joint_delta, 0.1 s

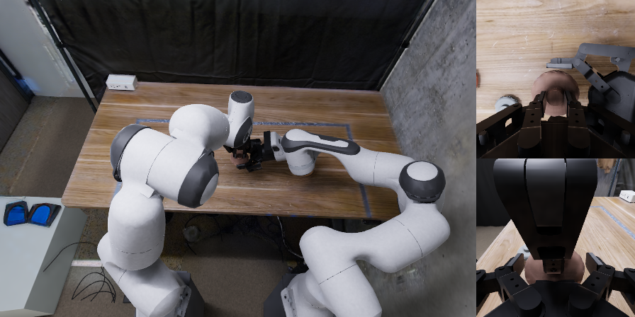R joints -64 76 67 -132 4 157 -153, 505 2 98, 0 93 -36, 100 0 0, 85. L joints -43 17 16 -124 -8 141 -66, 504 -2 124, 0 -1 -100, 0 -100 1, 25. Camera -157 15 1114, 54 -1 -84, 2 -100 2

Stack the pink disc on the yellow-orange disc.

R499491499496499500501501 L500500500500500500500475
